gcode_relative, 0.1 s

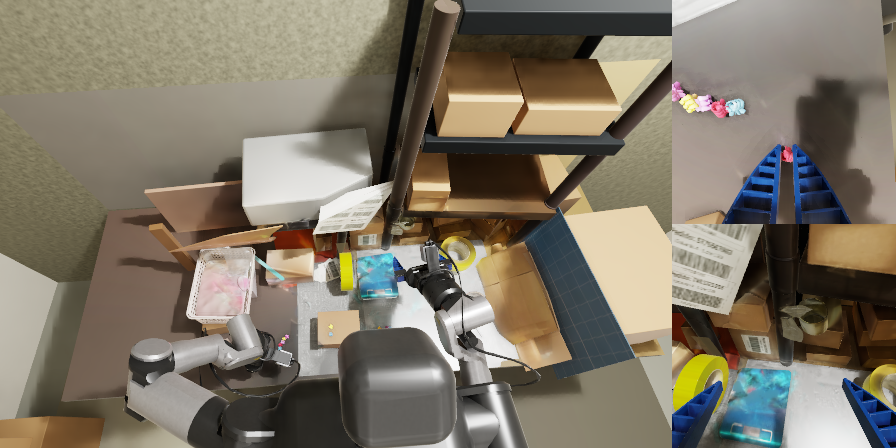R 442 -202 289, 82 16 -55, 18 -98 -3, 102. L 239 292 15, 0 0 -100, -96 28 0, 10. Camera 12 51 1300, 49 -3 -87, -7 -100 -1

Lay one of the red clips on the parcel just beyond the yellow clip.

T2 G91 G1 X0.4 Y-2.6 Z8.7 A0.0 B0.0 C0.0 S0.0
